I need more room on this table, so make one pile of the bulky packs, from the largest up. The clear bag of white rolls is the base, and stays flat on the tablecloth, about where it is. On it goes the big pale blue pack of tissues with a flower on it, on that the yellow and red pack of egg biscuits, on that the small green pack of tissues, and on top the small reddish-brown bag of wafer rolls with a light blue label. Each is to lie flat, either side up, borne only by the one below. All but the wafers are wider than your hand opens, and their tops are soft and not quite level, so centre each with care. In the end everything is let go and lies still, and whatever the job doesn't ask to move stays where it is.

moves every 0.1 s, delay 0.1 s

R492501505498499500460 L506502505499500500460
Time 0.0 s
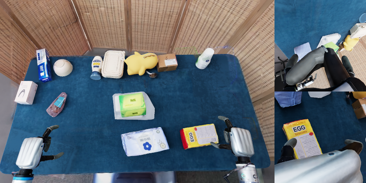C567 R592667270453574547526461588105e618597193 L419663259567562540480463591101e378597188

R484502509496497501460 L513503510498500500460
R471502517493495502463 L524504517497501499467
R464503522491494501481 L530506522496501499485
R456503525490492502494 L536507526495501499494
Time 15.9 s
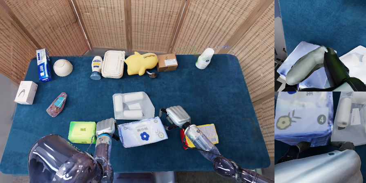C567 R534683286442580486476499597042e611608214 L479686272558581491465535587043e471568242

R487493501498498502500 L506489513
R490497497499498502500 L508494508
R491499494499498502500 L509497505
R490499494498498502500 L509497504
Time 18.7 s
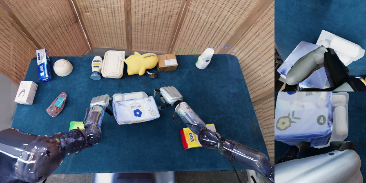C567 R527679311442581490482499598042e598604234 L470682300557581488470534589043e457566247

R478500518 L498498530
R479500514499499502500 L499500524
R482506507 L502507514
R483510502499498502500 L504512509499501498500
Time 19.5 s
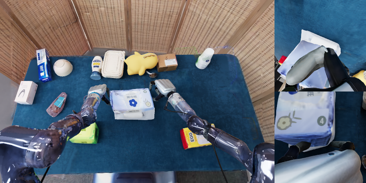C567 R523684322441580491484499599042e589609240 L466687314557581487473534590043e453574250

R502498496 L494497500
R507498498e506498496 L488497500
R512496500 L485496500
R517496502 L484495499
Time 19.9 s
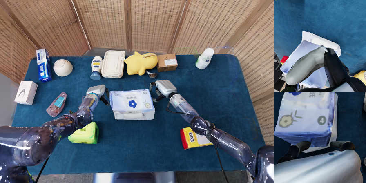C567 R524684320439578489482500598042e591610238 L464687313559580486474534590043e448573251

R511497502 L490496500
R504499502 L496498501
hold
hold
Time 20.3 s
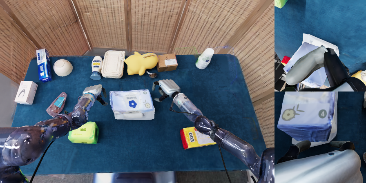C567 R527683321439579489482500598042e593610237 L461686313559580487474534590043e444572251

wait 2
R506499497 L497499489
R512499493 L495499478
R522499489501500498500 L495499464499501499500
R528499486 L495498456
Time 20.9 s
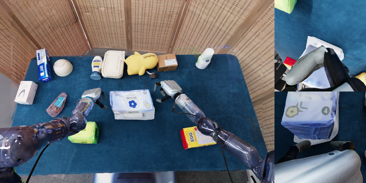C567 R530683319439579489482500598042e596610234 L460686306559579486474535590043e442570250

R536498481 L500497449499501498500
R541497478501501498500 L505497447499501497500
R545496476501501497500 L515497448499502497500
R547495475 L522498449498502497500
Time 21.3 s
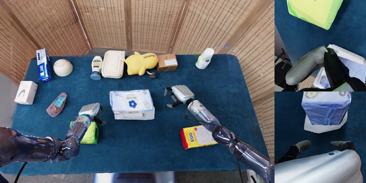C567 R545682311441580490482499598042e606610222 L461685285562577484476537590043e436568249

R549495474500500497500 L534499456498502497500
R548496473 L541500460498502497500
R544497473500500498500 L548500468498502497500
R543499474 L550501473497502497500
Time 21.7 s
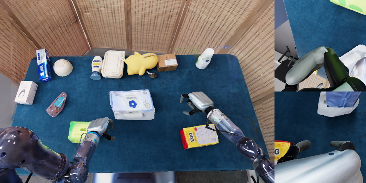C567 R564680301444582490482499598042e612613204 L475684268565573481480541589043e444570250

R540500476499501499500 L554500479497502497500
R537501477 L555500484498502498500
R534503478498501500500 L557501487498502497500
R532504479498501500500 L557502489497501497500
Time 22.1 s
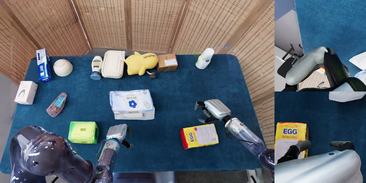C567 R581680291446584490483500598042e613617191 L498684261567570477484544588043e459572248

R530504480499500499500 L557502491497501497500
R530506481498500500500 L558501492497501497500
R528508482 L558501493497501497500
R526508482499501500500 L559501495497501497500
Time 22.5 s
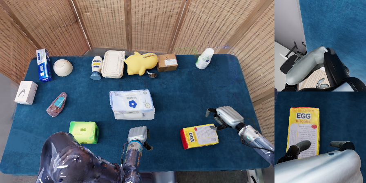C567 R595683284448584488483503598042e612618187 L521684259569567474487548587043e471574244

R525509482498501500500 L558502496497501497500
R526510483 L558502496497500497500
R522510485499500500500 L553502496498500498500
R517510488 L548501496498499497500
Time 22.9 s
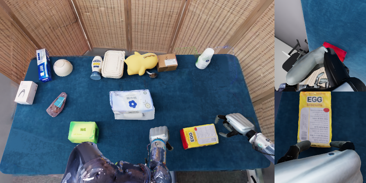C567 R606688276449585487484506599042e612619186 L544685258571564470490550586043e481580239

R513508491499500500500 L539502497498499498500
R511507493 L532502497498500498500
R505503497 L517502498
L505501499
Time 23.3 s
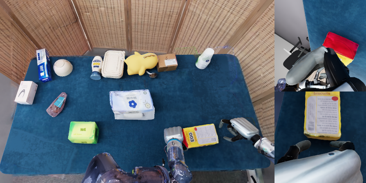C567 R612691272449585486484507598042e611620188 L559685258573561469492552585043e488587234

R498499501 L500501499
hold
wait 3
R499507501 L502509500
R497515501 L503517500
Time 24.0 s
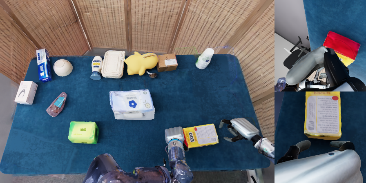C567 R612692272449585486484507598042e611620188 L559685258573561469492553585043e488589233

R495521500 L504523499
R494523500 L505525500
R493516500 L506518500
R493508500 L507510499
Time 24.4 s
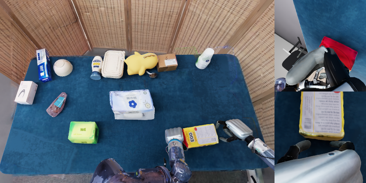C567 R610699272449585486484507598042e609624191 L561694258573561469492553585043e490596230

R495503499 L507503500
R496503497 L505502500
R495503497 L505501500
R493502497 L506500500
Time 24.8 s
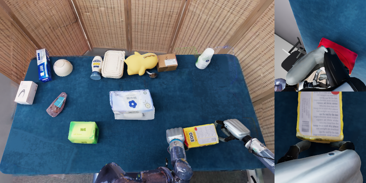C567 R609700273449585487485506599042e608625190 L563696259572562469491553585043e492600228

R492502496 L507499499
R492502496 L507499499
R490502496 L508499499
R489502496 L508499499e506502491
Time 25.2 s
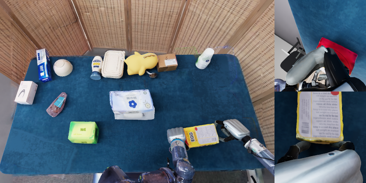C567 R609700273450586488486506599042e608625188 L564696259572562469491552585043e493601226

R489501496 L507497499
R489500496499497502500 L507495498
R489497497499497502500 L507492498
R489494497499497502500 L507490499
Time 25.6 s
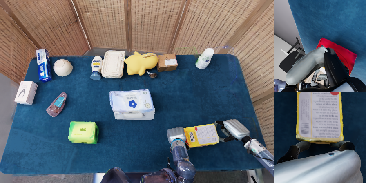C567 R609700273450586488487507599042e608625186 L564696259572563469490553584043e493601225

R488482498499497502500 L505478501
R487472499 L504467503500502498500
R478461504 L495454510
R469455507500498501500 L486447514
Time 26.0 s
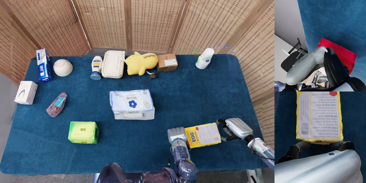C567 R607691273450585487487507599042e611619183 L562688258571563468490554584043e491593229

R460457512 L475449520501502498500
R454463514500498501500 L469454522501502498500
R450466516 L465457524501502497500
R449468516499498501500 L465458524501502497500
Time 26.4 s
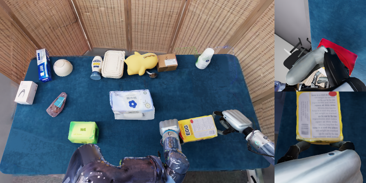C567 R593674280449585488488506599042e616605182 L549671265570563467491554584043e479575239

R450469516 L466460524501502497500
R452470515499498500500 L468462522501501497500e452477513
R461477511 L478468516500501496500e461485509
R470484506 L487474512500501496500
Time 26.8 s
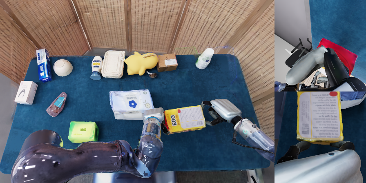C567 R577661287449585489488506599042e618585193 L532659274569564467491553584043e462564245

R481493500 L499484505500502496500
R489498497 L507490501500501496500
R492502495 L510494498500502497500
R492501495 L510494498501502497500
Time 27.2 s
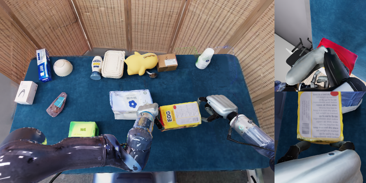C567 R572658289450586489488506599042e617577199 L527655276570564467491553584043e456562245

R492501495 L510494499501501497500
R492501496 L510494499500501497500
R492501496 L509494499500502497500
R492501496 L509494499501502497500
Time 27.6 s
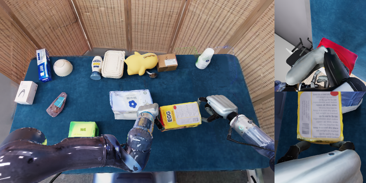C567 R573658289450586489488506599042e617577199 L527655276570564467491553584043e456562245

R492501496 L509494499501501497500
R492501496 L509494499500501497500
R492500496 L509494499500502497500
R492500496 L509494499500502497500
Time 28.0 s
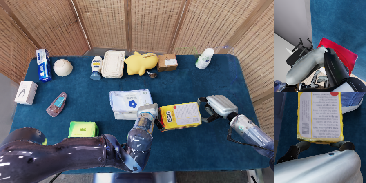C567 R572658289450586489488506599042e617577199 L527655276570564467492553584043e456562245

R492501496 L510494499501501497500
R492501496 L510494499501501497500
R492501496 L509494499501502497500
R492501496 L509494499500502497500
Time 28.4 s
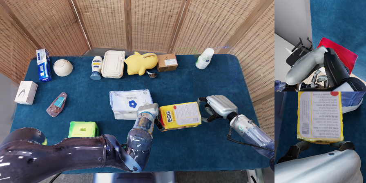C567 R572658289450586489488506599042e617577199 L527655276570563467491553584043e456561245

R492501496 L509495499500502497500
R492501496 L510495499500501497500
R492501496 L510494499500501497500
R492501496 L510494499500501497500
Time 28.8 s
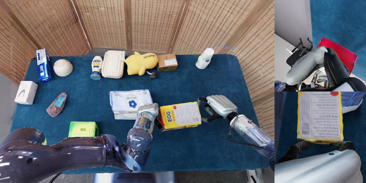C567 R572658289450586489488506599042e617576200 L527655276570564467492553584043e455561245

R484501499 L501494503501502497500
R475500503499500501500 L493494508501502497500
R464499509 L482494514500502497500
R458499512 L475494517500503497500
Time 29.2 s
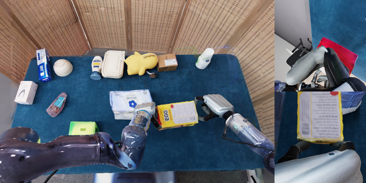C567 R568658291450586489489506599042e614573206 L523655278569564466492553584043e451561246

R450498516499500502500 L467494521500503496500
R445498518 L463494524501503496500
R442498519499500502500 L460493525501502497500
R441499518499500502500 L459494525500502497500
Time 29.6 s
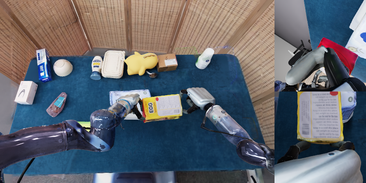C567 R551658299449586490491506599042e603567224 L505654287568564464495553585043e436561246

R442499518499500501500 L461494524500502496500e460509496
R444498519500500501500 L463493525500501495500e462512495
R451498516500500501500 L470492522500501496500
R457499513 L477492519500500495500
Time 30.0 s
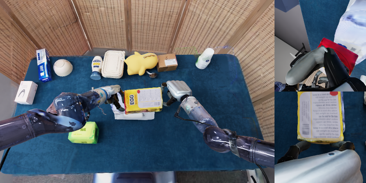C567 R531658307449586491494506600042e588567239 L485654296566564462497554584043e421563244

R467500509499500502500 L486493514501500495500
R473500506 L492494511501500496500
R480506503 L499500508501501496500
R482511502 L501506506500500496500
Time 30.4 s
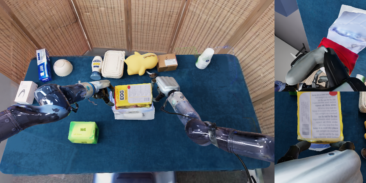C567 R521658312448585492496507600042e579569245 L475654301567564461498553585043e415566243

R487513498 L506509502500501497500
R490510497 L509507502501501497500
R496505497 L506502501501501497500
R500501497 L502498500501501497500
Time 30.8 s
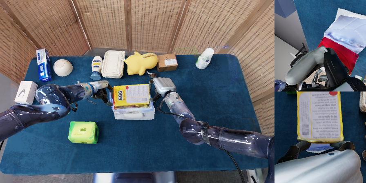C567 R519663313448585492496507600042e578573247 L473658302567563461498554584043e414569243

R505499498 L496496500501500497500
R510497499 L491495500e487504494
R513495500 L488495500e486504494
R515495501 L485496499
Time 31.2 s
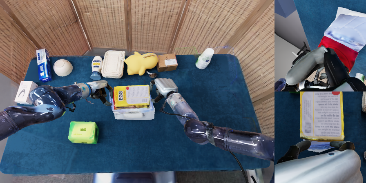C567 R521663312448585490493507599042e581573246 L472657302569561461501553585043e410570242

R510497502 L490498499
R504499501 L496499500
Re497497500
R501499501
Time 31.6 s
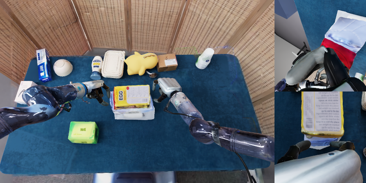C567 R524662312447584490493508599042e583572244 L469656302569561462500553585043e408570240

R502499501
R502499501
hold
hold
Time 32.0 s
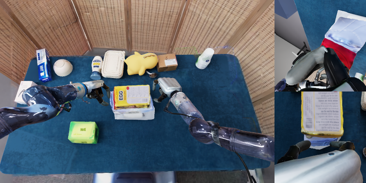C567 R524662312447584490493507600042e582571244 L469656302569561462500553585043e408570240

hold
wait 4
R501493495499500500500 L495502498502500500500
R503485489498501500500 L490505495505500500500
R502480485497501501500 L483508493508501500500
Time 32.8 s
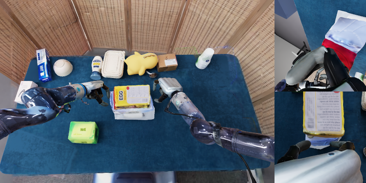C567 R524660311447584490493508599042e582569243 L468657301570562463500551586043e407569239

R501480482496501501500 L480508491509502501500
R498483481496501501500 L479508491508502501500
R495485481497501501500 L480508491508502501500
R491488479497501501500 L479509490509501501500
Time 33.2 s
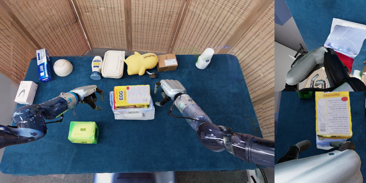C567 R524652303446583486495513599042e582559239 L460660298570565470500542591043e400569233

R489489478497501501500 L479508490510502501500
R480493472496502501500 L473512487510502501500
R473496468496502501500 L469513485510501500500
R463504466496502501500 L466515483510500499500
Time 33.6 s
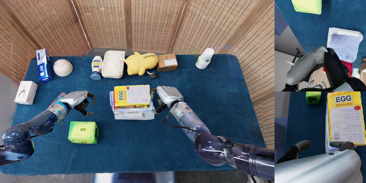C567 R518648293445582483496518598042e577554237 L450664293568570479501528596043e388578221

R457511467497502502500 L466514483510500499500
R453518470497501501500 L468514483508500499500
R454521474498501501500 L471514484507500499500
R453525479 L472515486506501499500
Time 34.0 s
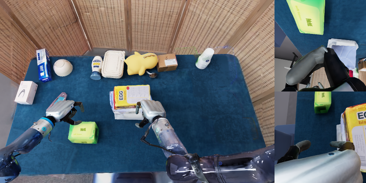C567 R500653280442579482499522598042e562557244 L435670286568572488501516599043e379592200

R453528481499501500500 L472516486504500499500
R453531485 L474516486503500499500
R454533487500501501500 L475516487503500499500
R455535491 L476518487503500499500
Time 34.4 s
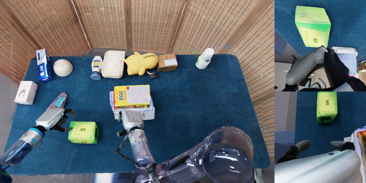C567 R481665273441578482500522597042e540570248 L424676280568573492502510599043e379600186

R455536492500501501500 L477519487
R457535496 L479519487
R461535497500500501500 L480518488501500499500
R470528499 L485515491e506516490
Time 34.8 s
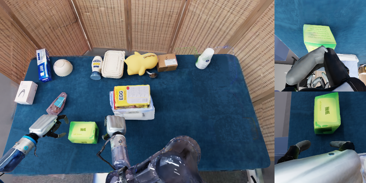C567 R463678272439578484502521598042e524585245 L414684275568573493502508600043e380606179

R477523498500500500500 L489512493
R488512500 L495507497
R496505497 L499502499
R500502498
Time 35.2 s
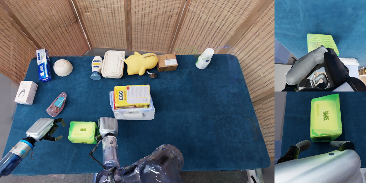C567 R456685272438577485502521598042e518593242 L410688272569572494501507600043e382610176

R500502498
R500502498
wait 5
R499508500 L501509500
R498517499 L502517500
R498526498 L504525500
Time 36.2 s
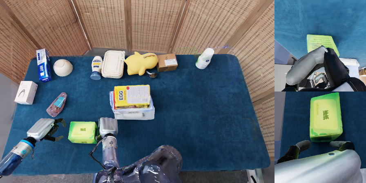C567 R455688272438577485502521598042e517595241 L410690272569572494501507600043e383612176

R498531499 L506530499
R495525499 L508524499
R493517499 L511516499
R491507500 L511508500
